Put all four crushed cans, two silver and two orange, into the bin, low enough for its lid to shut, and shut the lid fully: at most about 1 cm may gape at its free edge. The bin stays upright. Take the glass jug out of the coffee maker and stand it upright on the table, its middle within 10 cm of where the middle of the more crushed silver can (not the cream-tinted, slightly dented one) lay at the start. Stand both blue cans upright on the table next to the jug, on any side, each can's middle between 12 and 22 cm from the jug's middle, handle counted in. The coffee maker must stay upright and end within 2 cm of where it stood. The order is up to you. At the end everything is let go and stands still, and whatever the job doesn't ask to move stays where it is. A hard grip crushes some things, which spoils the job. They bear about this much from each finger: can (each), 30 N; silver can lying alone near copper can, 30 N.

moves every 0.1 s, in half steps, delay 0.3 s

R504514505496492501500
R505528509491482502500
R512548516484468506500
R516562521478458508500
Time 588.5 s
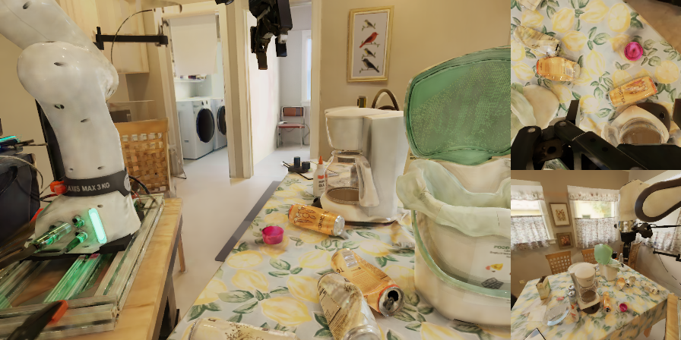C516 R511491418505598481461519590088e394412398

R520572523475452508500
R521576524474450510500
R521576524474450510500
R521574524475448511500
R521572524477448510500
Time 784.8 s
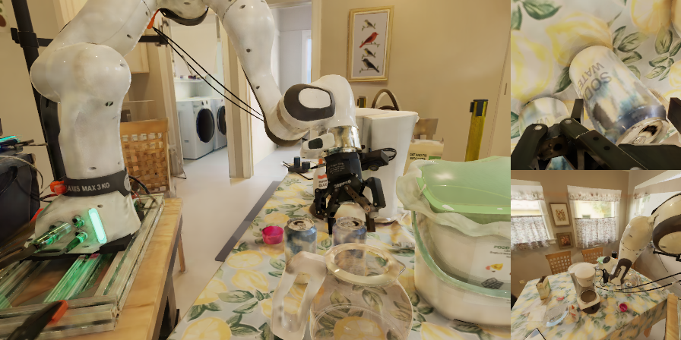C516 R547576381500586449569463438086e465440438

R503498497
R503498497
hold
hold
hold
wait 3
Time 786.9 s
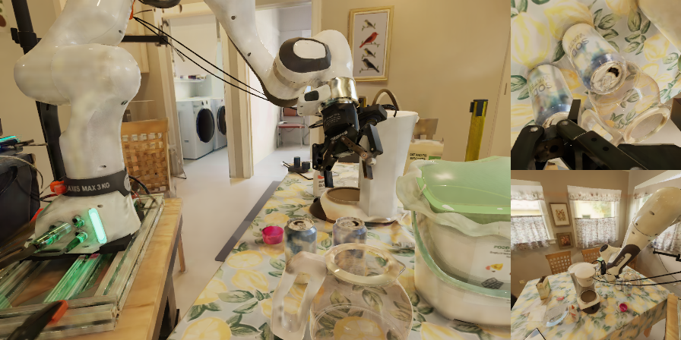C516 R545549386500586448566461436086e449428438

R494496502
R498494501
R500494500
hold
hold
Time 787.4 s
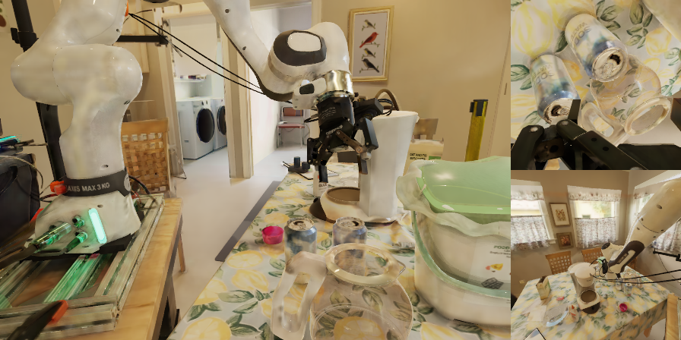C516 R543548386499586449567463436086e446426437

hold
hold
hold
hold
hold
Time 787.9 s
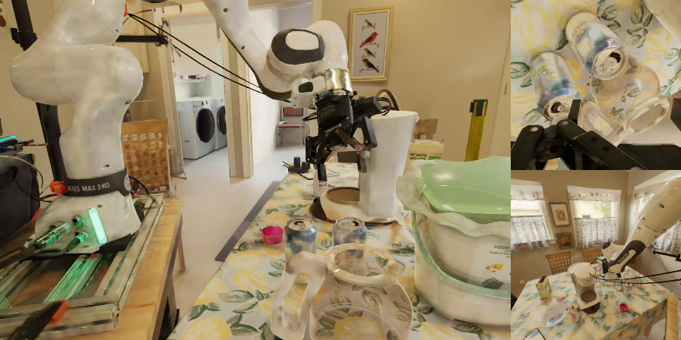C516 R543547386500586449568463437086e445426438

hold
hold
hold
hold
hold
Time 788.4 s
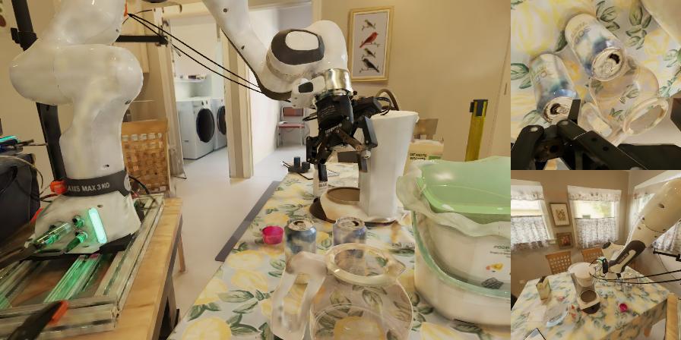C516 R543547386500586449568462437086e445426438

hold
hold
hold
hold
hold
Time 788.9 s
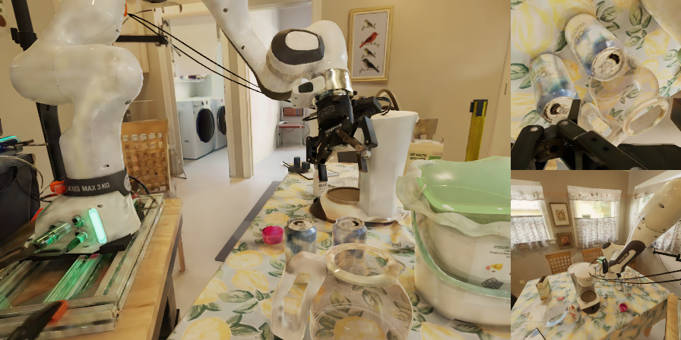C516 R543547386500586449568462437086e445426438

hold
hold
hold
hold
hold
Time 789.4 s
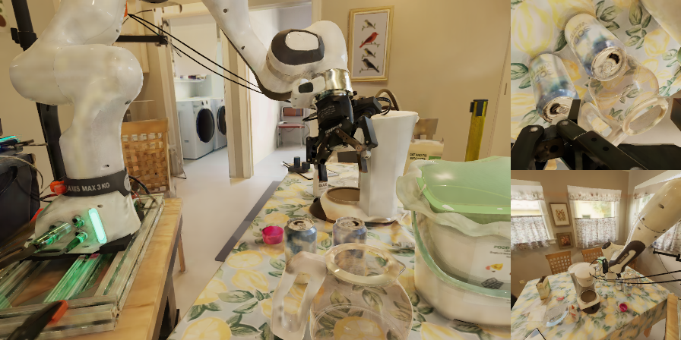C516 R543547385500586449568462437086e445426438

done
